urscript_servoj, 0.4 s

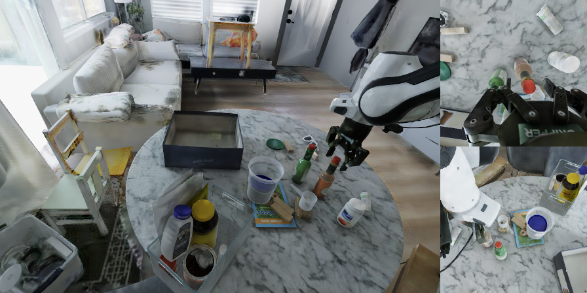R joints -17 1 -5 -137 2 139 -87, 464 -186 165, 1 0 -100, -89 46 -1, 68. Camera 339 478 607, 57 -55 -61, -65 -75 8
servoj([-0.2885, 0.0134, -0.0953, -2.3865, 0.0295, 2.4333, -1.5099])
rq_move(57)

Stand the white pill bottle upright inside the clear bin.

servoj([-0.2908, -0.1613, -0.0973, -2.3978, 0.0037, 2.2618, -1.5903])
rq_move(58)
